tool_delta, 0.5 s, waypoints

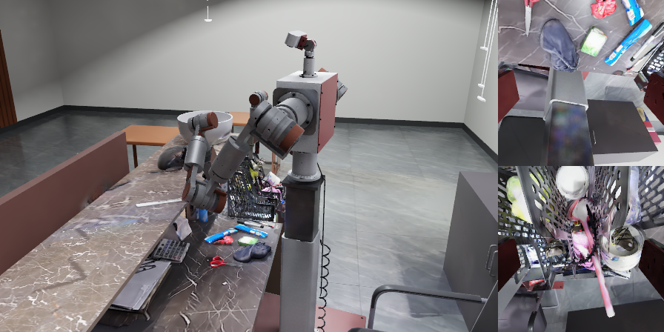R 27 748 2240, -2 100 1, 37 -1 93, 84. L -119 720 1721, 34 93 11, -1 -11 99, 84. Camera 1043, 0 34 94, 100 0 0

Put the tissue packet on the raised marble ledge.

L510540696510520522501
